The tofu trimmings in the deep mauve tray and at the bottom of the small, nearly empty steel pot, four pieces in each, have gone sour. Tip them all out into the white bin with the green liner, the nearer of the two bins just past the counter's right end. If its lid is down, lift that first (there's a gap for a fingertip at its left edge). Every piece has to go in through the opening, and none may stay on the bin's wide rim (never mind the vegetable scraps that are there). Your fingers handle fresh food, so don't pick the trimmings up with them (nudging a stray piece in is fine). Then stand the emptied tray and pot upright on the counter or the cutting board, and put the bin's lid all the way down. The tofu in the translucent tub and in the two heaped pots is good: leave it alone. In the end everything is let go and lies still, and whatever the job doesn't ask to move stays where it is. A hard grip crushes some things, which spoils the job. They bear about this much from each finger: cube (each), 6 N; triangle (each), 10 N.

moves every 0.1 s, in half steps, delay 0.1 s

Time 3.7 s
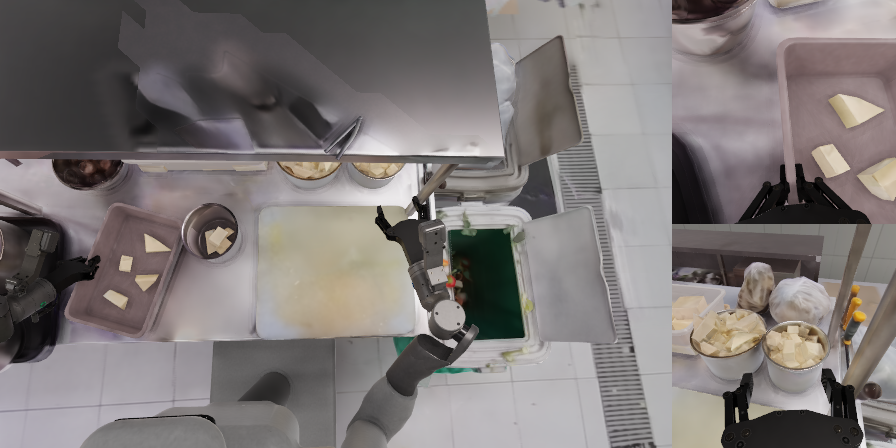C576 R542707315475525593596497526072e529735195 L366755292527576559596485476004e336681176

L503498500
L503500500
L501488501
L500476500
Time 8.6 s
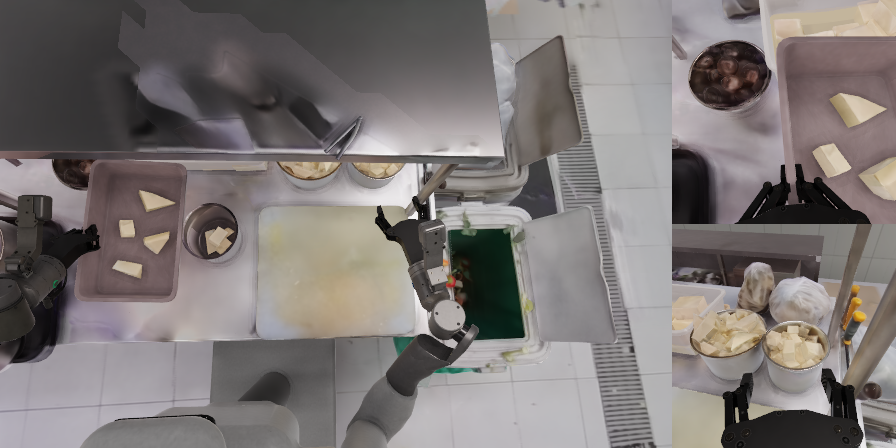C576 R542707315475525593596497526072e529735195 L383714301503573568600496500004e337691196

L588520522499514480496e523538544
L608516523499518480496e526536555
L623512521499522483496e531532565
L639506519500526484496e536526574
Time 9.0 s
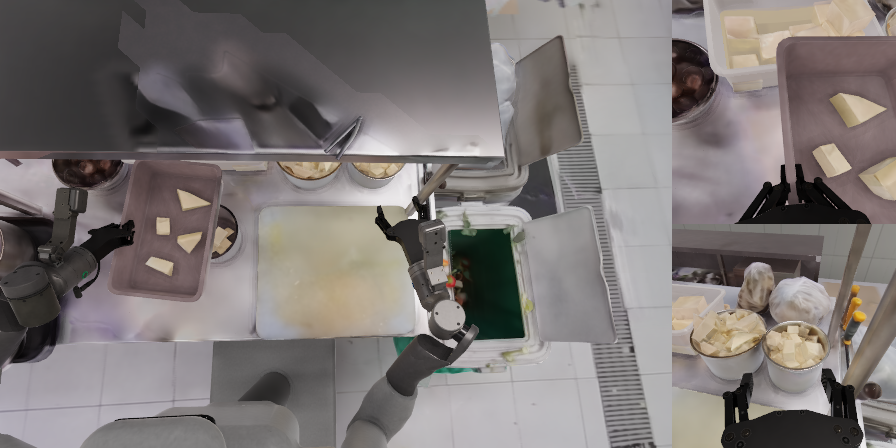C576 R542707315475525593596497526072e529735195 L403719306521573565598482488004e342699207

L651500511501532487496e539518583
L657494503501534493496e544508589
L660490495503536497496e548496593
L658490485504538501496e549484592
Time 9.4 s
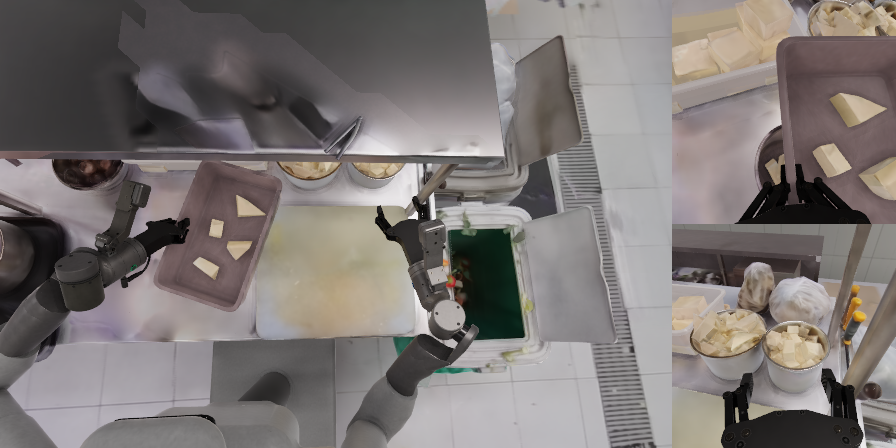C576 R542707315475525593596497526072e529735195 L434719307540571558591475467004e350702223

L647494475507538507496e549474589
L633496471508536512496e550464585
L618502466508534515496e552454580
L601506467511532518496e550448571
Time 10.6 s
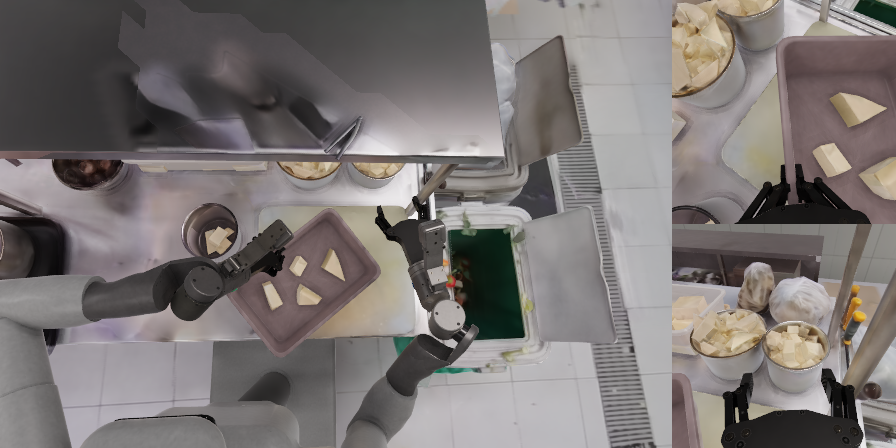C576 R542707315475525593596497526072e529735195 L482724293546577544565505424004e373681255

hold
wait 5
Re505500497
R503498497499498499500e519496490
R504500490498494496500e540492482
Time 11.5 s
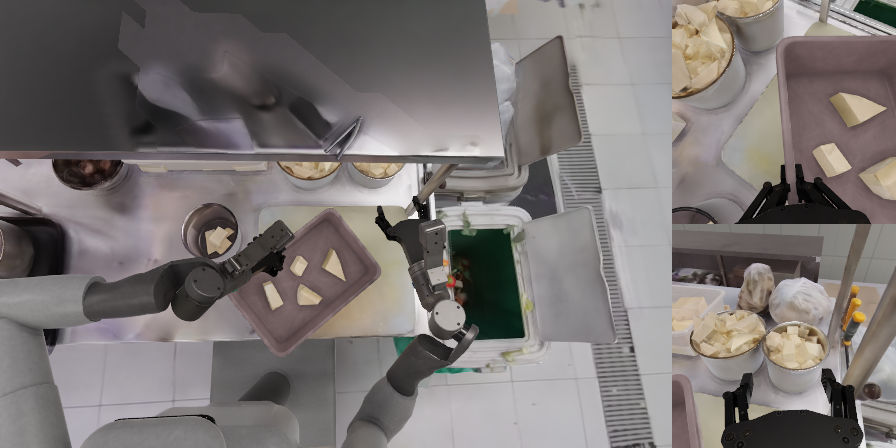C576 R542706315475525593596497527072e531735194 L482724293547576544564505424004e373681256

R506498487497492495500e558484474
R507500483495490493500e575476467
R504500480494486492500e587466465
R500502479490484491500e597454463
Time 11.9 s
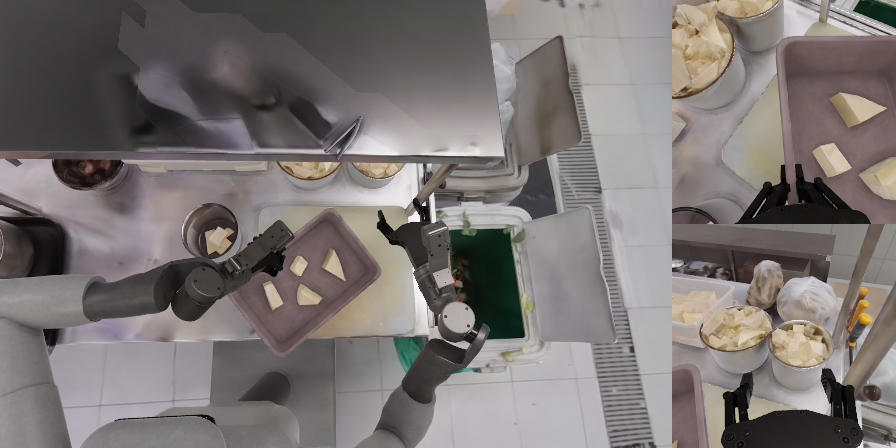C576 R542705312469528591594495534072e543731190 L482724293547576544564505424004e373681256

R494502476485482492500e601440464
R486506474484480494500e600430468
R480510474481480494500e595420472
R473512473478480494500e591410482
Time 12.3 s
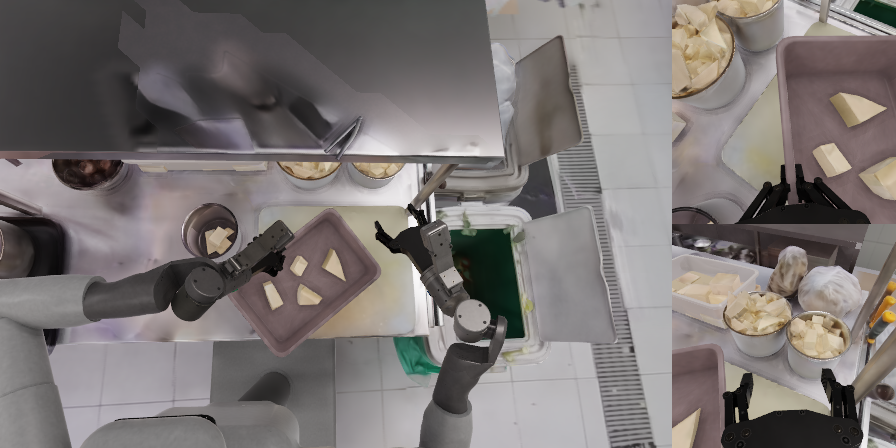C576 R538704307457536582588496548072e563719184 L482724293547576544564505424004e373681256

R466514472477482496500e583404491
R463518472476482494500e571404499
R460522473474482496500e560408511
R463520475476484497500e548414516
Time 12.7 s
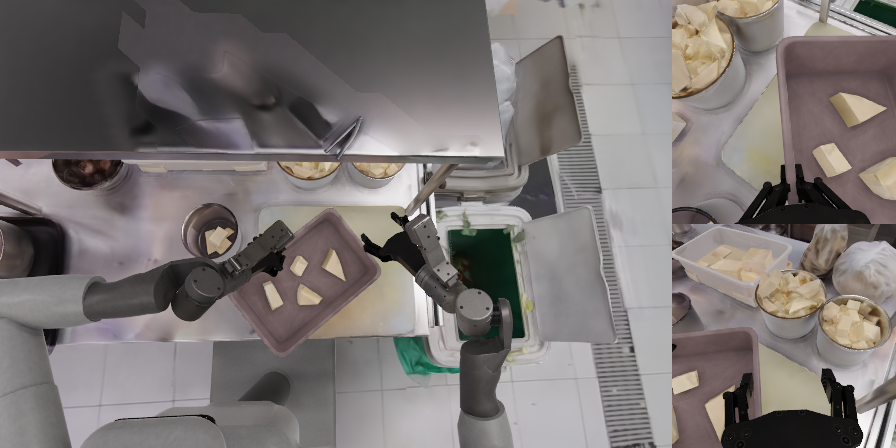C576 R530706301446549569580503560072e578701182 L482724293547576544564505424004e373681256

R466520478479488497500e537424519
R472518480480490498500e527438518
R478514483484492500500e518454516
R488510492491496498500e509472511
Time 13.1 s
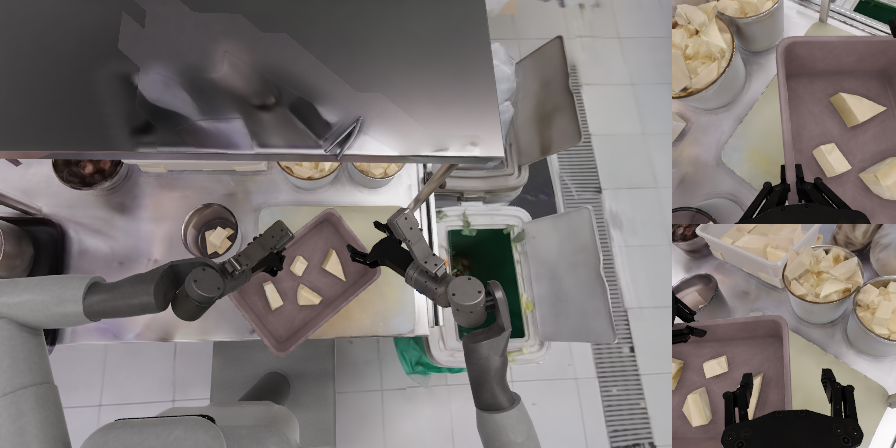C576 R523709297441558556574512566072e586687185 L482724293547576544564505424004e373681256

R497506497e504488504
hold
hold
hold
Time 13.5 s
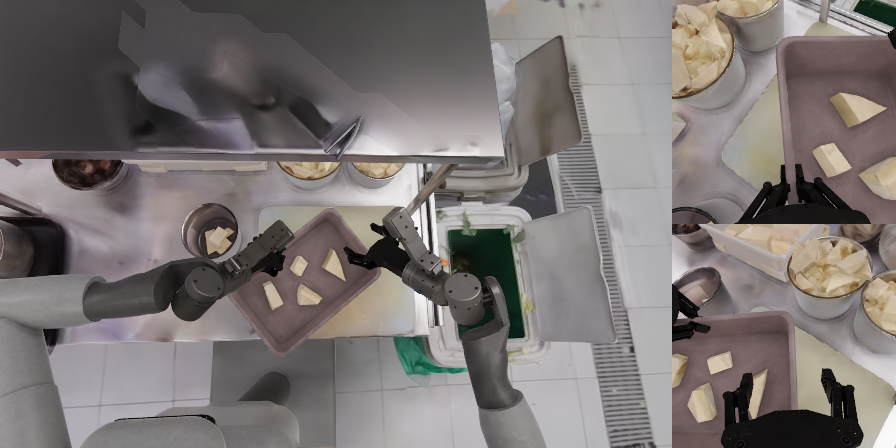C576 R522710296441560553573513567072e587684186 L482724293547576544564505424004e373681256

hold
R495520503497502497466
R489538504497506495466
R486544504498502496477
R487538502500498500494
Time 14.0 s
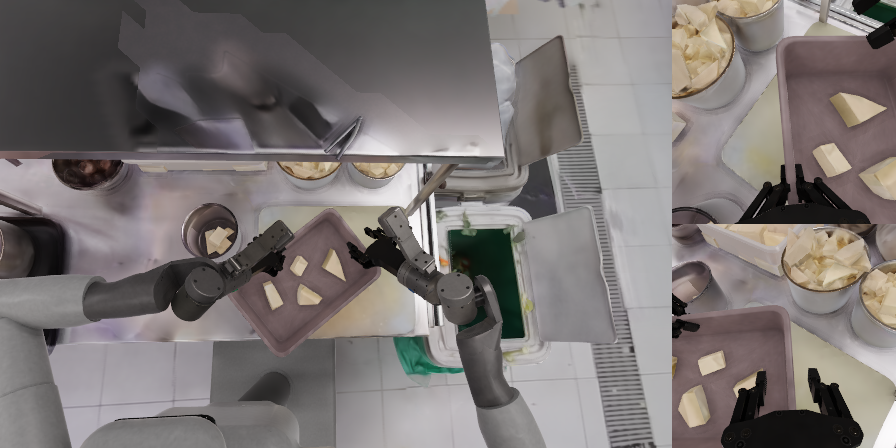C576 R521715297444563554575512565042e587683187 L482724293547576544564505424004e373681256

R496534504
R499528504
R497524503
R497518503
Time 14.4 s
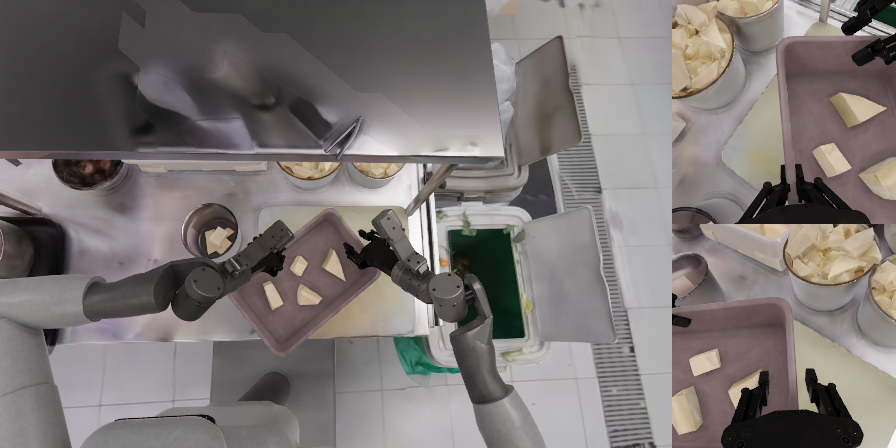C576 R520721297443562554575512565039e587682188 L482724293547576544564505424004e373681256

R500516503
R500514503
R500514503
R500512503
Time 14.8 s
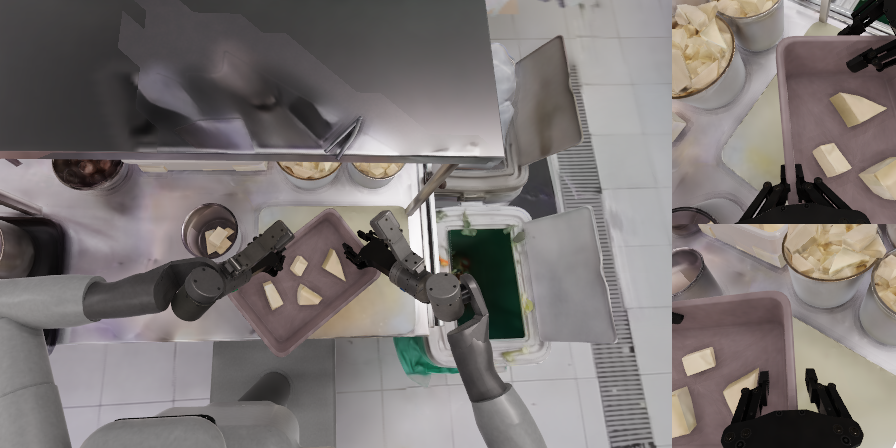C576 R519724298443563554575512565039e587682188 L482724293547576544564505424004e373681256

R500506503500500500461
R500502503500500500461
R499500501500500500475
R500498500500500500494
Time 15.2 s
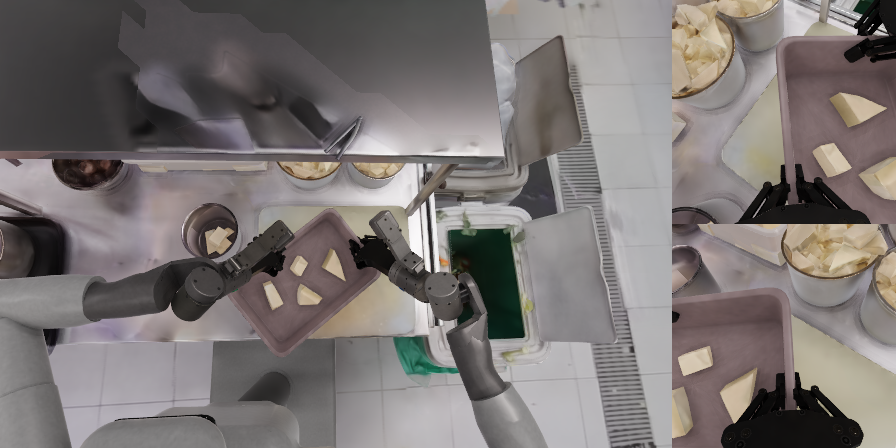C576 R519726298443563553575512565006e588681189 L482724293547576544564505424004e373681256

R499498499
hold
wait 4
L499500501500500500536
L499500501500500500536
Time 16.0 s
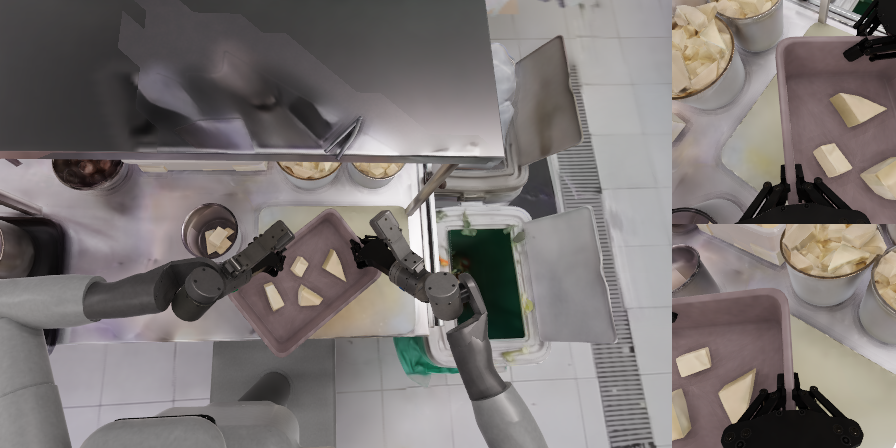C576 R520726298443563553575512565004e588681189 L482723293547576544564505424007e373681256

L499494499499500501528
L501490496499500501509
L505478497
L505474494
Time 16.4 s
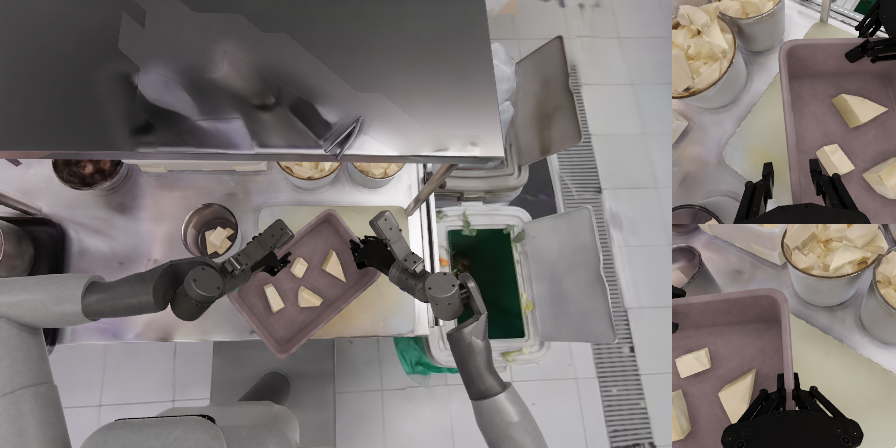C576 R519726298443563553575512565004e588681189 L482722293546577544565505424038e373680256

L507468495
L505478494
L505476494501502499533
L504474493500502500533e499468504
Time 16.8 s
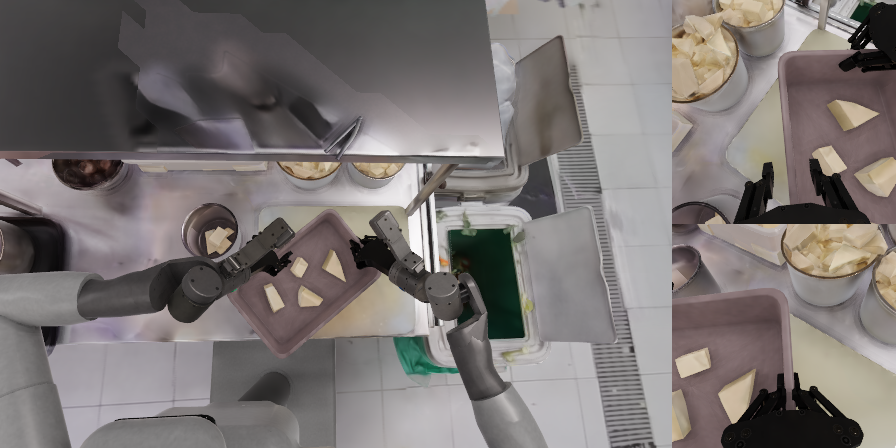C576 R519726298443563553575512565004e588681189 L483717292546577544565505424044e374676257

L505470494500500500522e500462506
L503476497500500500505
L504476496
L504474496
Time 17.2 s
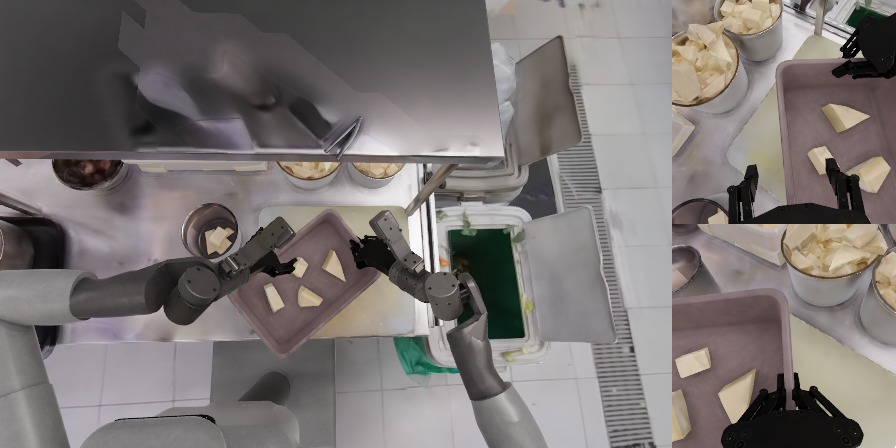C576 R519726298443563553575512565004e588681189 L483712291546577544565505424071e374671258

L505480497
L504492498e500482500
Le499486499
hold
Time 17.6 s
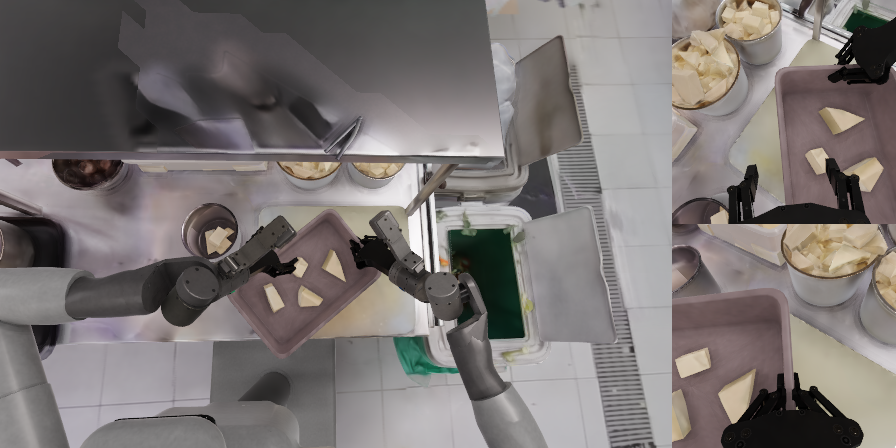C576 R519726298443563553575512565004e588681189 L484709291546577544564505424071e374668258

hold
hold
L489500504501498501500e493496496
L460498518505494507500e475484489
L420494533509490514500e453466475
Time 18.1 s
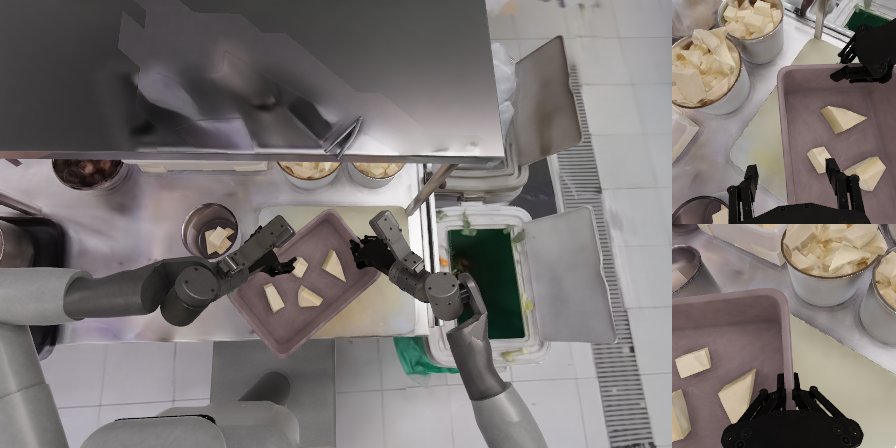C576 R519726298443563553575512565004e588681189 L483709291546577545565505424071e374667258

L381486547512484519500e434450457
L351478550514478520500e421442441
L329468546514474520500e413442423
L316460532512472519500e411450405
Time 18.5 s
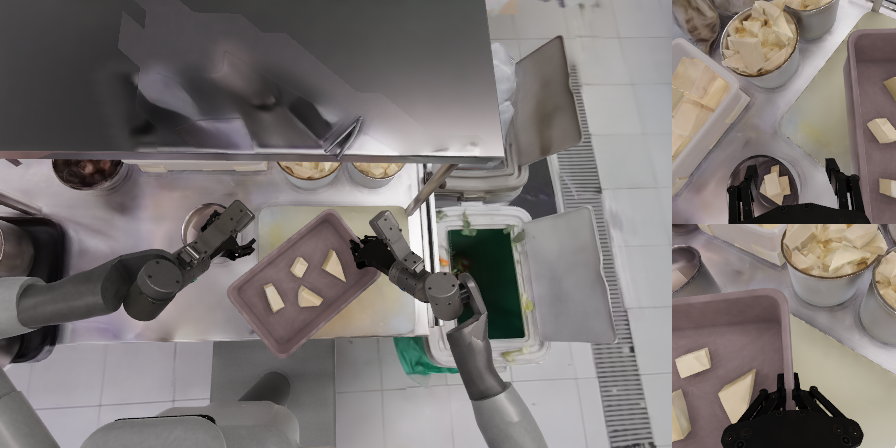C576 R519726298443563553575512565004e588681189 L456706301529578556573520434071e360658248

L317456517511470515500e416460393
L329456500509470511500e424476387
L345460485509472505500e434492385
L368468474506474500500e445508390
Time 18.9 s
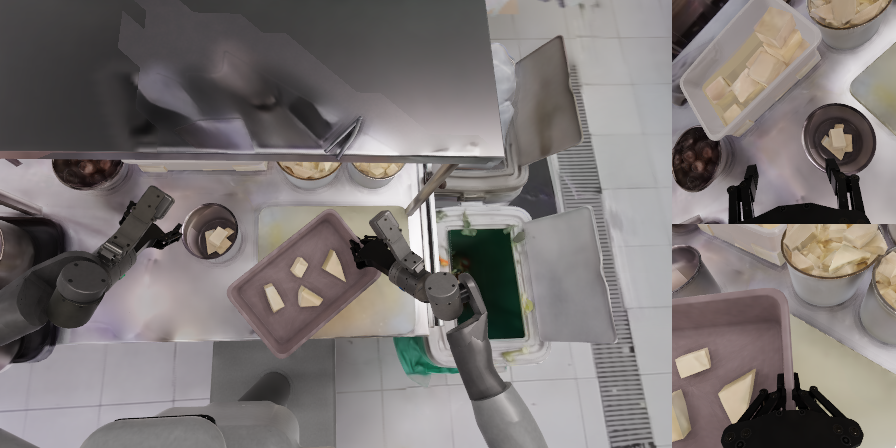C576 R519726298443563553575512565004e588681189 L420698303509576565582531453071e344651227

L396478467504478496500e460520403
L423484469504484496500e471524421
L450490475502490494500e482524442
L474494485501494496500e491516465
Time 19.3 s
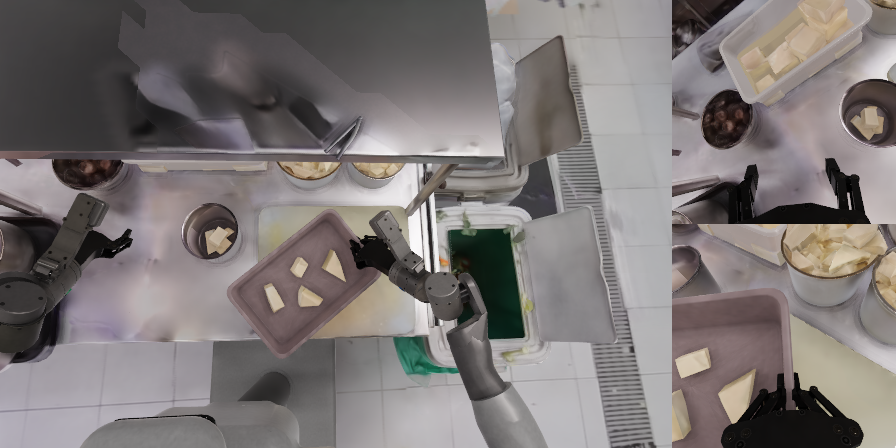C576 R519726298443563553575512565004e588681189 L400694298501574568589530466071e336654209

L491498492e496506486
hold
hold
hold
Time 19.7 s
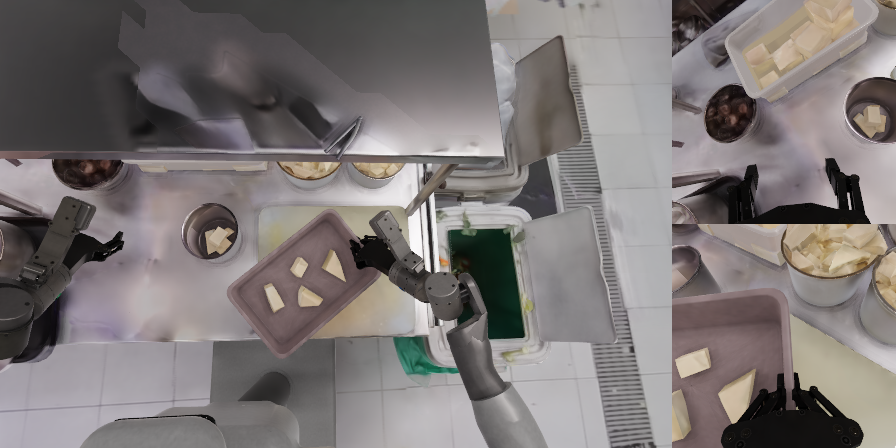C576 R519726298443563553575512565004e587681188 L398693296501574568590529467071e334656205

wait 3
R507500504501502499497e498504496
R532500509503504497497e498506490
R568500517504510493497e496508483
R607502520503516487497e494510476
R641504516500520484497e492510469
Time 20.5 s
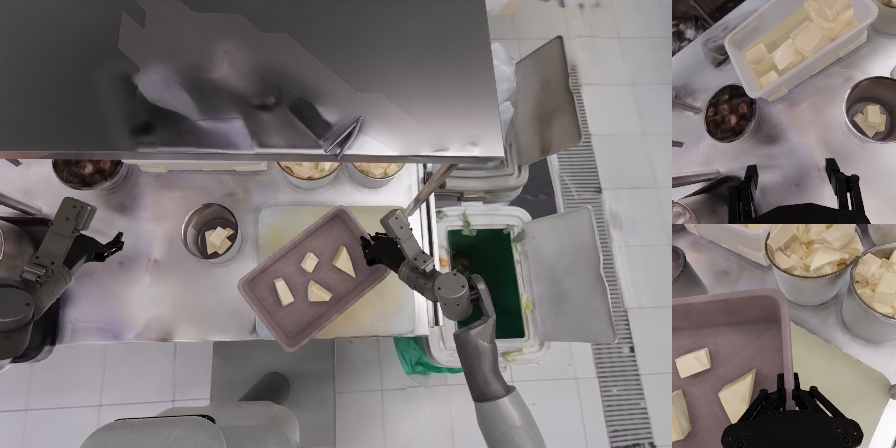C576 R528725301448563557578507562004e587683186 L398693296501574568590529467071e334656205

R670504507497526482497e492510464
R696504490496532480497e489508458
R713502467493536481497e487504451
R724502440489540479497e486500450
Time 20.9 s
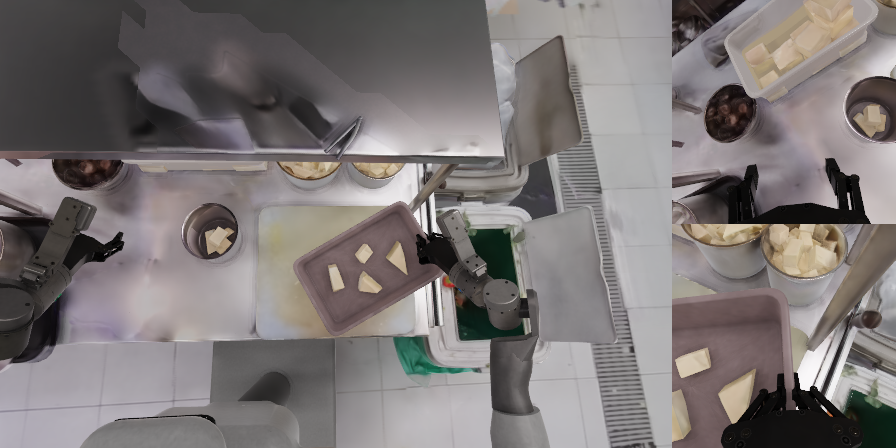C576 R564725300468570564588496547004e585685178 L398693296501574568590529467071e334656205

R724496416486542482497e486496450
R710490395485542484497e484492451
R691484384485542487497e484488454
R663480382487538491497e488486460
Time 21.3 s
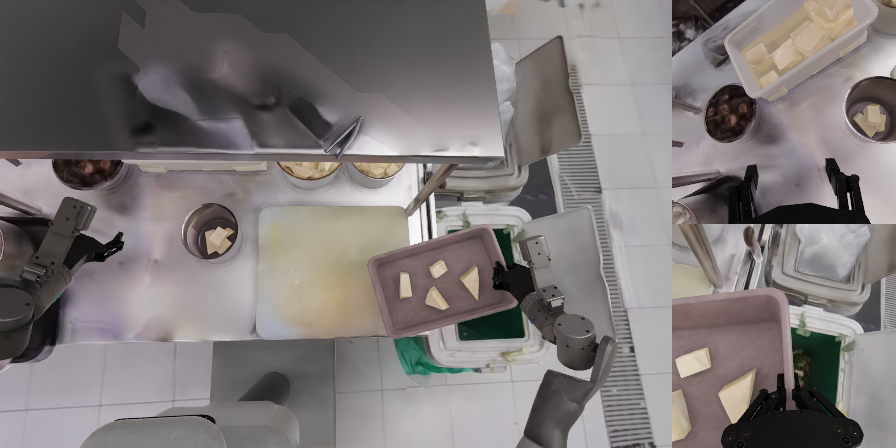C576 R607723283496578563597487522004e582684169 L398693296501574568590529467071e334656205

R631480391488534492497e489486467
R594482412490526494497e490488475
R555488444494516498497e495492485
R523496477499508499497e498496493
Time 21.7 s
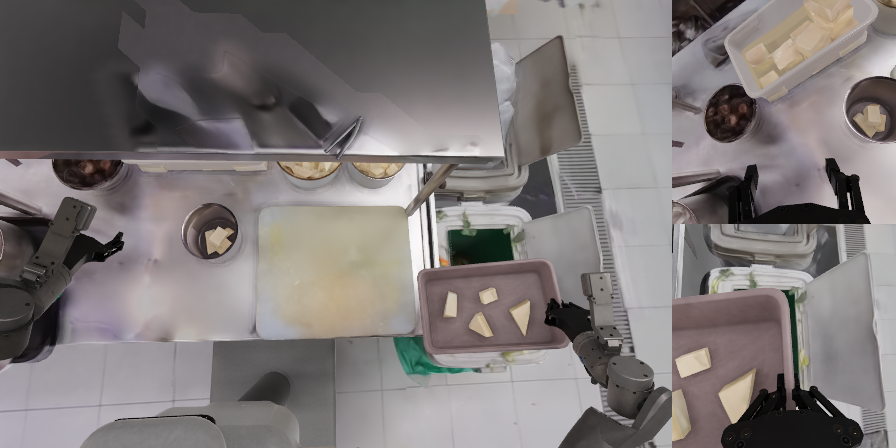C576 R631719264513582556598483503004e580682162 L398693296501574568590529467071e334656205

R507502493
hold
hold
hold
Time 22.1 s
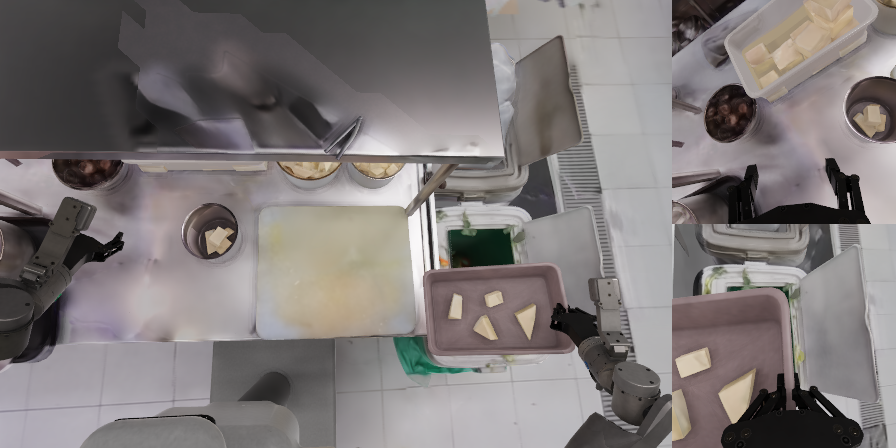C576 R632719262514582556598482501004e579682161 L398693296501574568590529467071e334656205

hold
hold
hold
R529500507504500493497
R556500512508502485497
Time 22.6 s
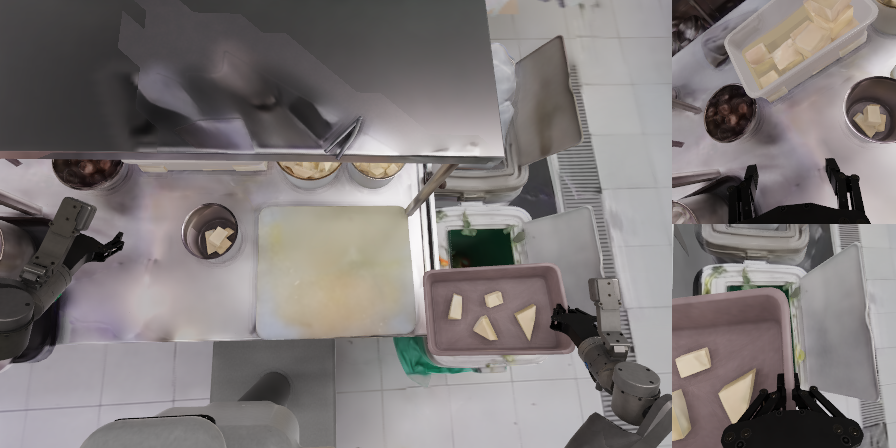C576 R633719262515582556598481501004e579682162 L398693296501574568590529467071e334656205

R570500514510504482497
R570498517510502480497
R566498516509502481497
R566500516509502478497
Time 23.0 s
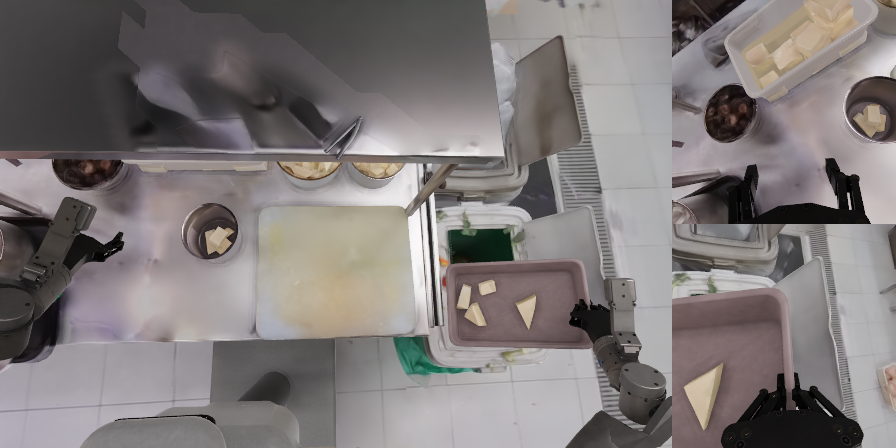C576 R647719265527575560595468497004e580684164 L398693296501574568590529467071e334656205

R570500517508500473497
R555500514506500478497
R533498511503498476497
R525496511502496467497
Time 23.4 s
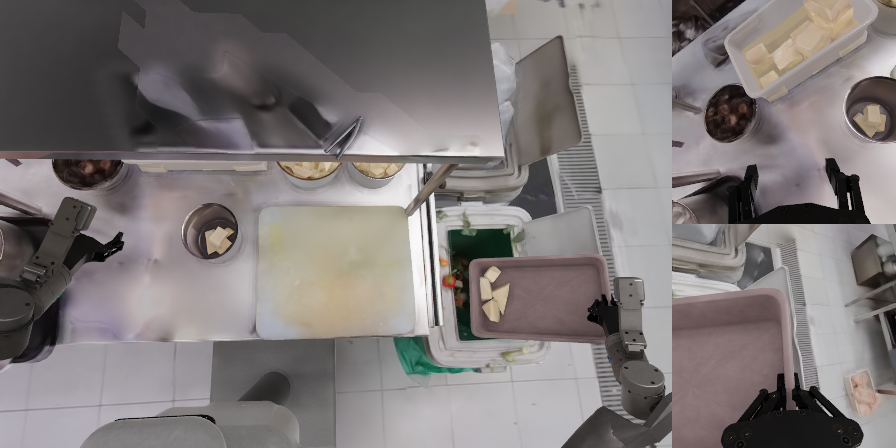C576 R660718267540566564587452495004e581685166 L398693296501574568590529467071e334656205

R519498512501496463497
R519498512501496463497
R516498515502494464497
R516500512502494464497
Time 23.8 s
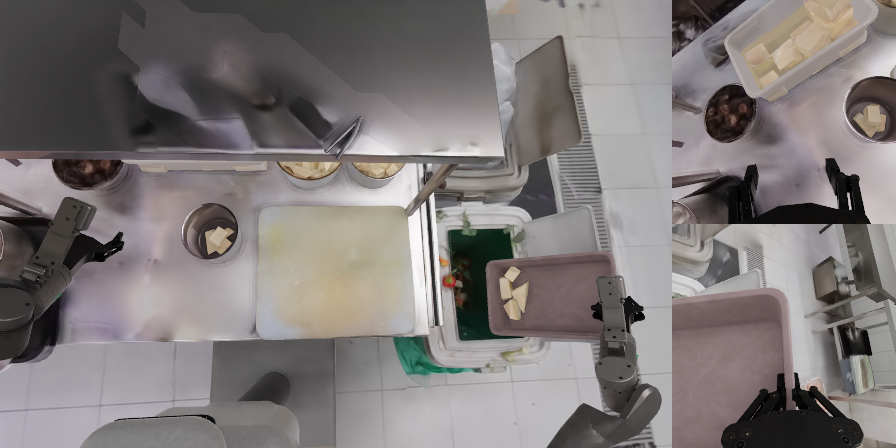C576 R666717269555553565572430497004e579688164 L398693296501574568590529467071e334656205

R492500515502496462497
R468502517502496462497
R445504523502494464497
R439502524502494464497
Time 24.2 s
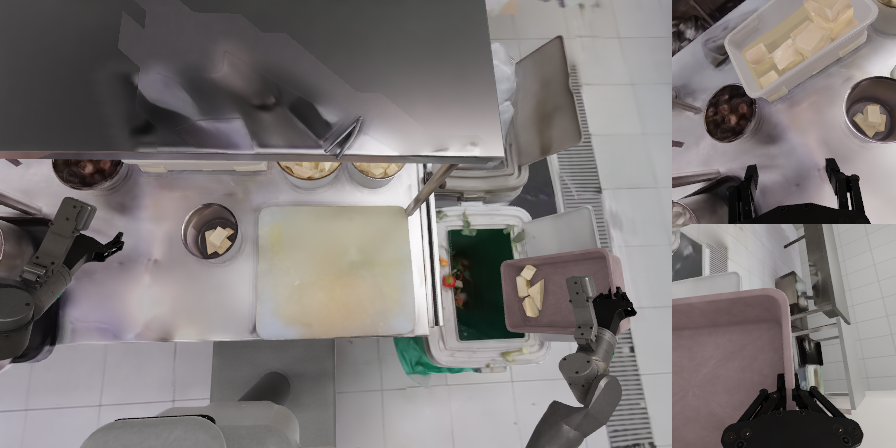C576 R664717272566535567549413497004e575691161 L398693296501574568590529467071e334656205

R431502524502492464497
R428502524502492464497
R425504524502492464497
R424504526501492466497
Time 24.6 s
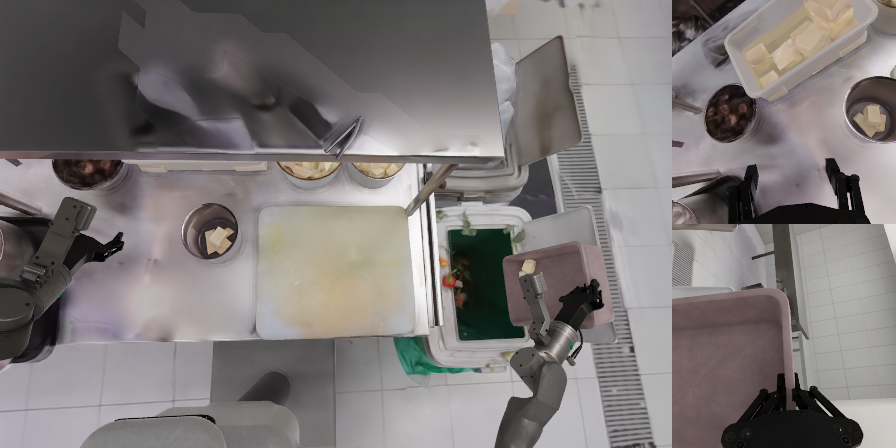C576 R651717276570515570524403497004e571694157 L398693296501574568590529467071e334656205

R450502517502494480497
R450500517502494480497
R439496521504494469497
R445500520503494479497
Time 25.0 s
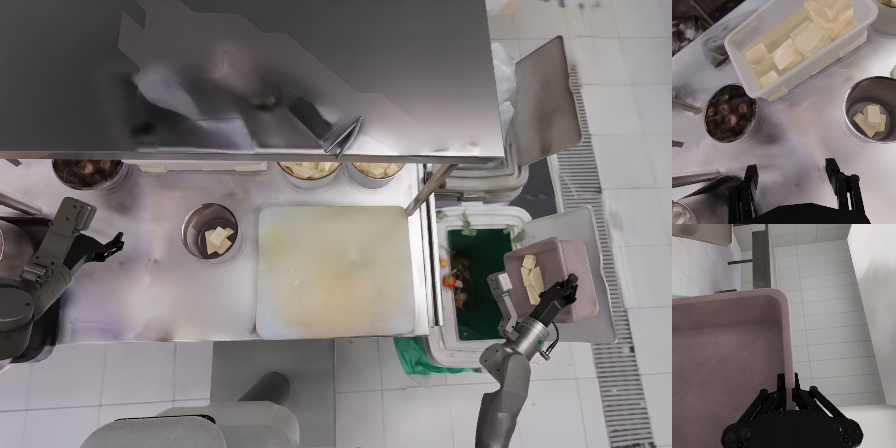C576 R640717279569501572504400497004e570696156 L398693296501574568590529467071e334656205

R446502519504494480497
R436494521505492470497
R449502519503494479497
R457502515503496481497
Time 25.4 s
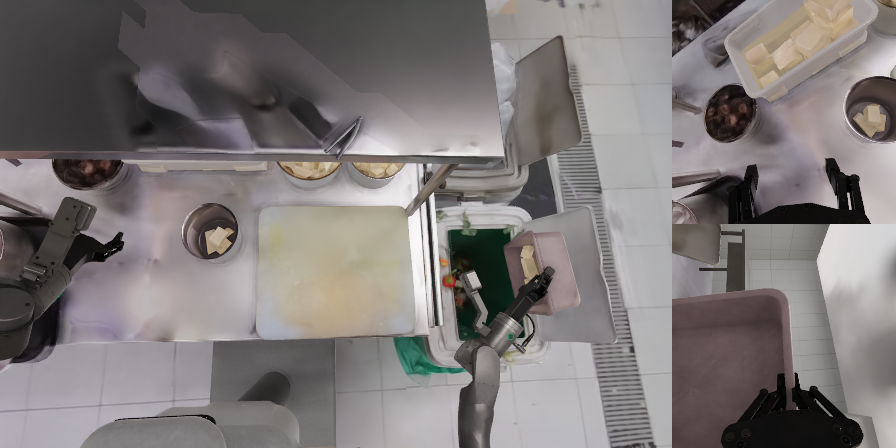C576 R629717283565488575487401495004e569699158 L398693296501574568590529467071e334656205

R454496516504494477497
R454498516504494480497
R469500510502496486497
R474500509502496489497
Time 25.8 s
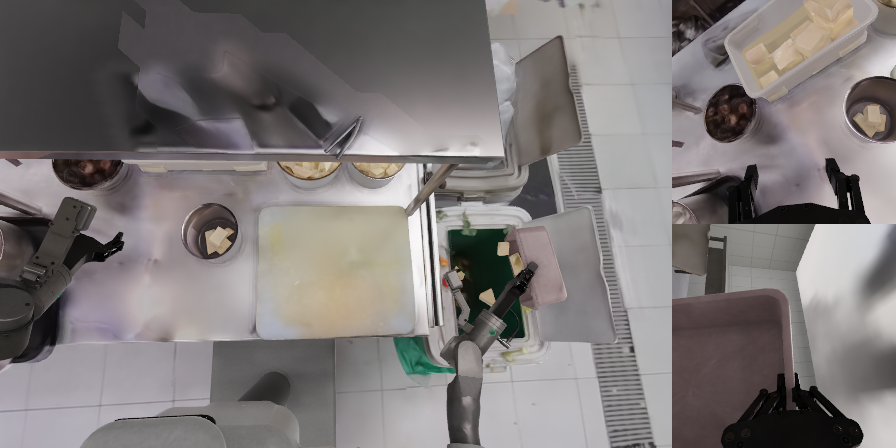C576 R620717285560478577474404492004e569702160 L398693296501574568590529467071e334656205

R476498509502496489497
R479500508501496490497
R483500507502498491497
R485498505502498491497
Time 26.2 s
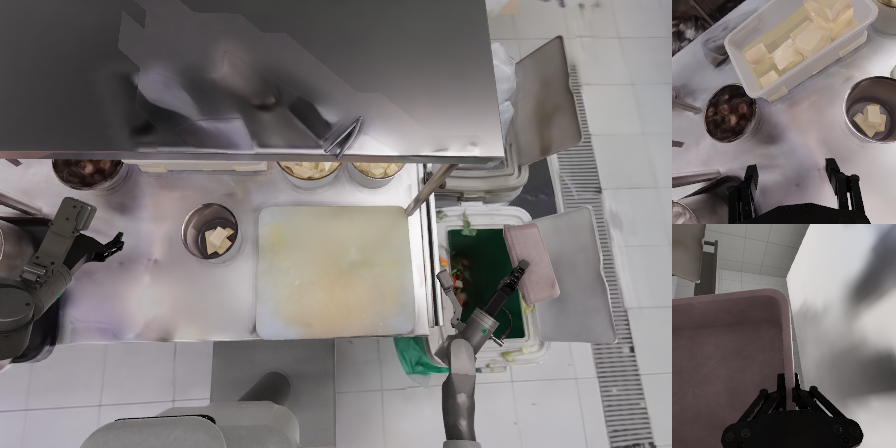C576 R616717287556473578468406491004e568703161 L398693296501574568590529467071e334656205

R485498505501498493497
R486500504501498493497
R485498505501498493497
R492498503
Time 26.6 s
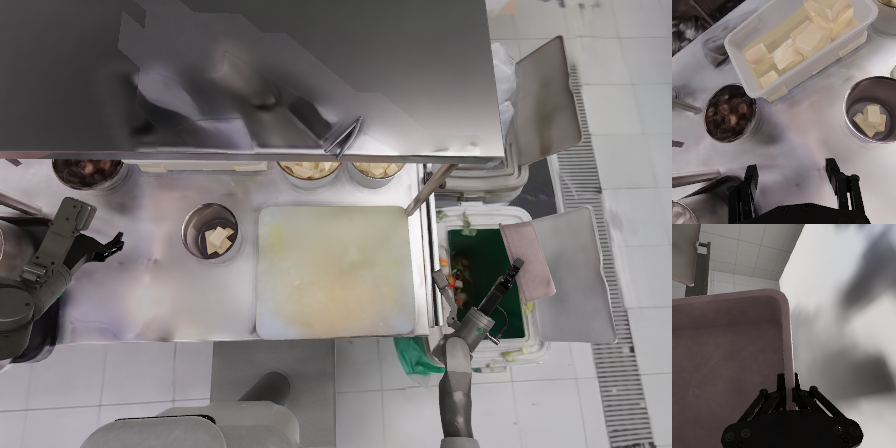C576 R614717287554470578463408490004e568704162 L398693296501574568590529467071e334656205

R495498503
R496496502
R496496502
R497496500
R496496502
hold
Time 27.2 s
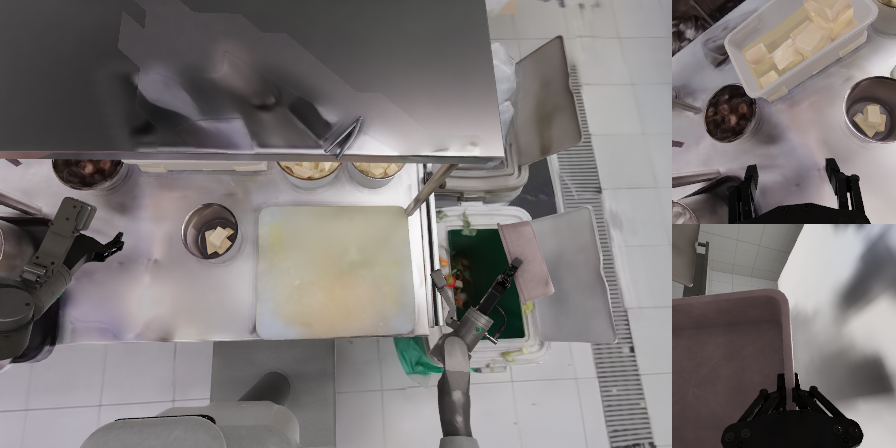C576 R613717288554469578462408490004e568704162 L398693296501574568590529467071e334656205

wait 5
R497486503499496510497
R495472506498492520497
R492452509497488527497
R491444510498486533497
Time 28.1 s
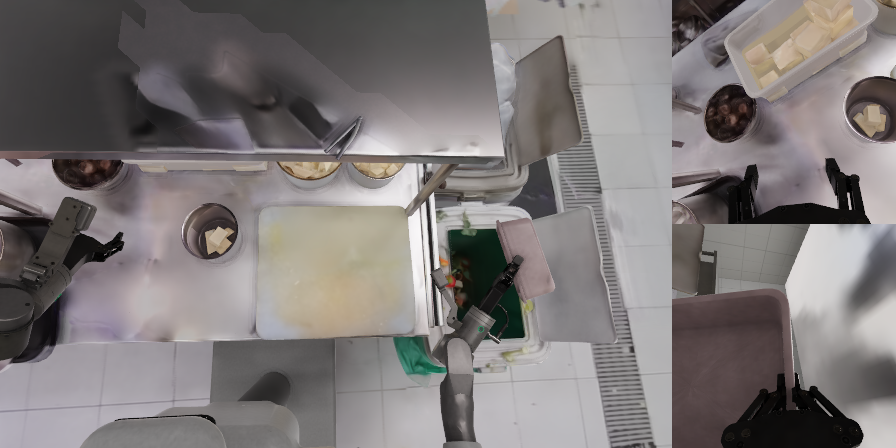C576 R612713289554476581473404489004e569700160 L398693296501574568590529467071e334656205

R487436512496486534497
R487436512496486534497
R485432511495486533497
R486434509492486533497
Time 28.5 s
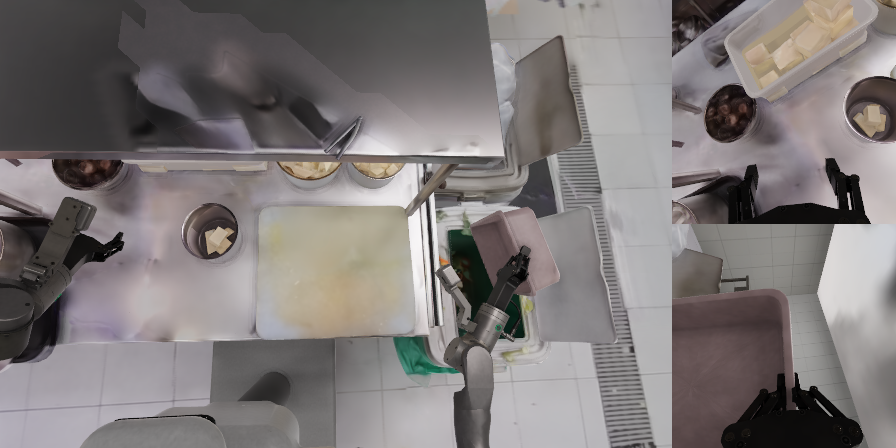C576 R610702292550492587500400491004e571693155 L398693296501574568590529467071e334656205

R484438509492486533497
R484440509491486532497
R479456508488488532497
R475466507486488531497
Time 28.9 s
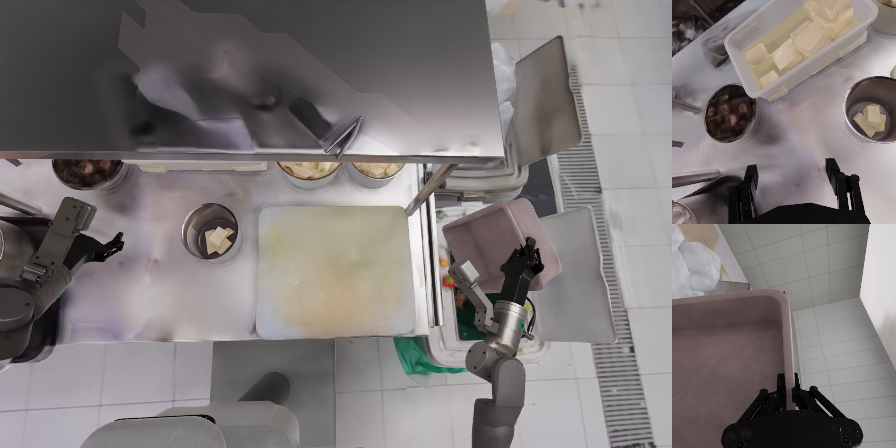C576 R606692294540512591526404501004e571690154 L398693296501574568590529467071e334656205

R466482508485488532497
R466490508483488531497
R462502509483490531497
R466508508483492531497
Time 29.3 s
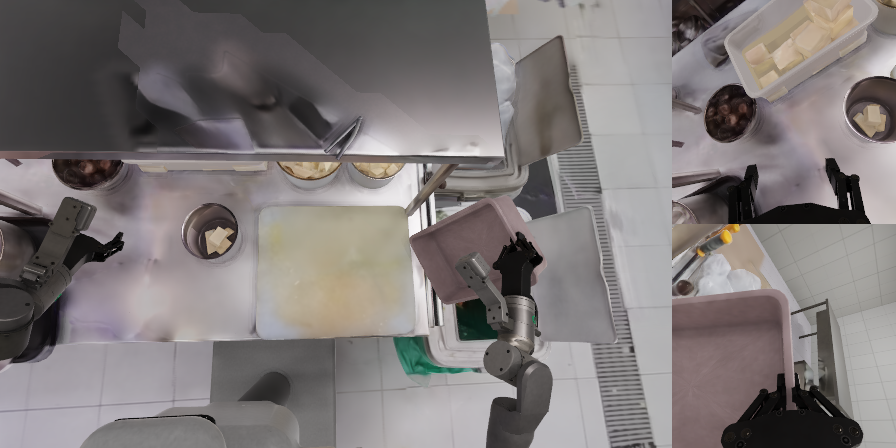C576 R599690295528530591545412514004e574688157 L398693296501574568590529467071e334656205

R461514508481492531497
R461514508479492532497
R455522511479492532497
R454530513479494532497
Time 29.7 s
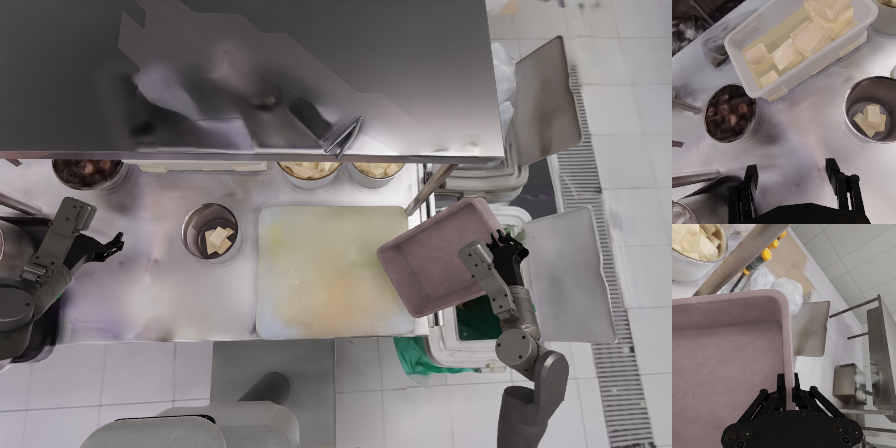C576 R590694297513548587563428530004e579686163 L398693296501574568590529467071e334656205

R450540512481494531497
R448546510482494529497
R463536505487496521497
R463538505488498519497
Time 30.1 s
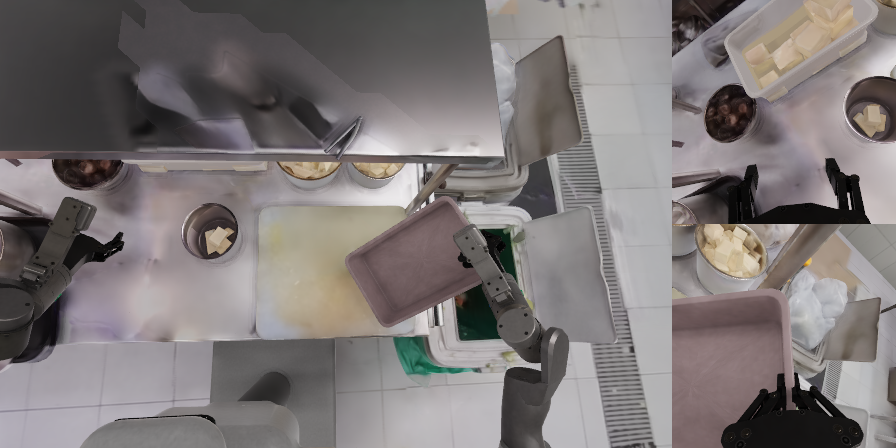C576 R578702299497561579576450542004e583683170 L398693296501574568590529467071e334656205

R455548508486500525497
R454548510484498524497
R457546513489500522497
R454550516490504523497
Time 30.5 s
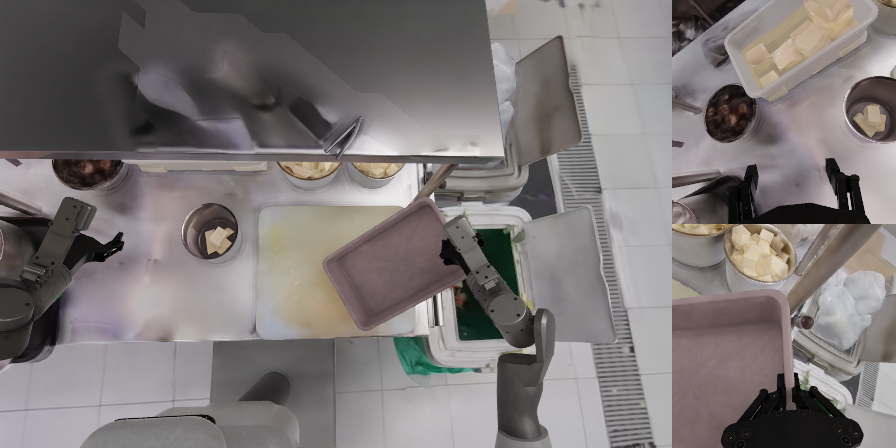C576 R570711301486567573582467546004e585682175 L398693296501574568590529467071e334656205

R451554516486504525497
R453552520487506523497
R456552523490510523497
R457552521490512523497
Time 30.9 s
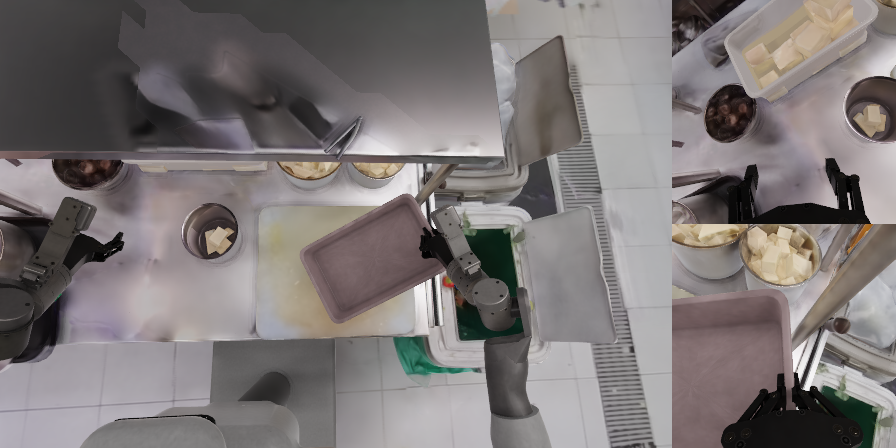C576 R560721305478570569589485544004e586682181 L398693296501574568590529467071e334656205

R454552518487516521497
R451552516487520521497
R462538509490514515497
R460534502490516515497e506490524
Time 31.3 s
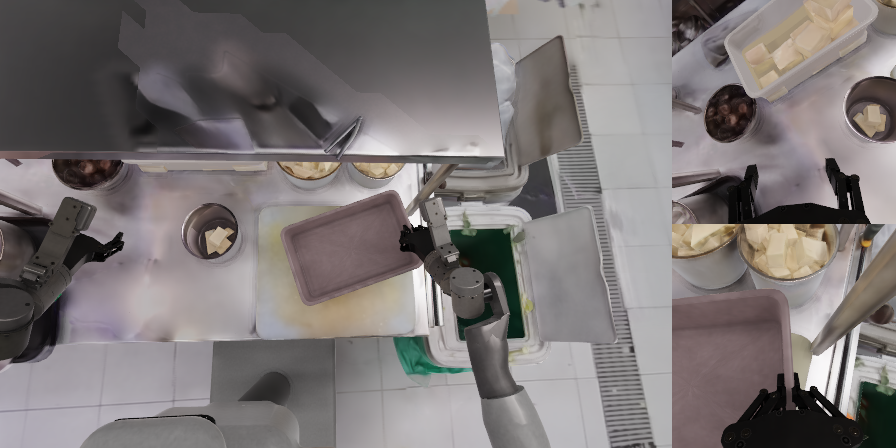C576 R551732308477572565595501532004e587681188 L398693296501574568590529467071e334656205

R456538498487526518497e504492525
R460546488488520513497
R468546491494514510497
R483546495496508507497
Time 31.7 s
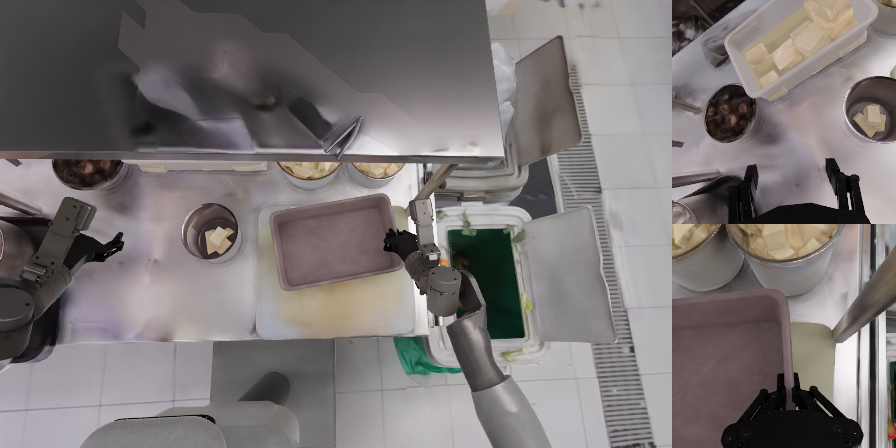C576 R545741307481576563598511517004e588681192 L398693296501574568590529467071e334656205

R489542498
R499524501500500503533
R497508500500500503533
R499502501500502503525
